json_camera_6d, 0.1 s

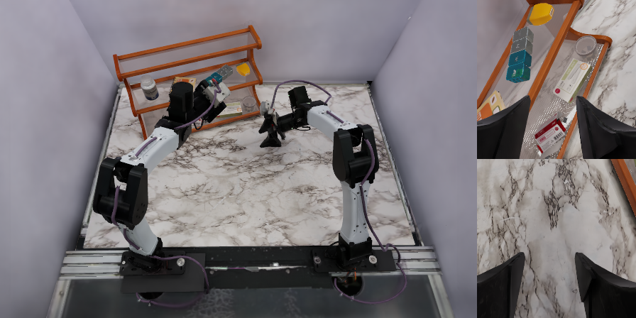R 87 -82 1061, -88 26 39, -5 -88 48, 60. L -81 -202 961, 57 -54 62, 64 77 8, 54. Camera 962, 1 -49 -87
{"right": {"position": [0.087, -0.082, 1.061], "rotation": [-0.472, -0.406, -0.783, -0.046, -0.875, 0.482], "gripper": 0.060}, "left": {"position": [-0.081, -0.202, 0.961], "rotation": [0.522, -0.347, -0.779, 0.636, 0.767, 0.084], "gripper": 0.054}}

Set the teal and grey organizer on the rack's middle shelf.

{"right": {"position": [0.087, -0.082, 1.061], "rotation": [-0.472, -0.404, -0.783, -0.046, -0.876, 0.480], "gripper": 0.060}, "left": {"position": [-0.078, -0.197, 0.947], "rotation": [0.502, -0.345, -0.793, 0.656, 0.749, 0.089], "gripper": 0.055}}
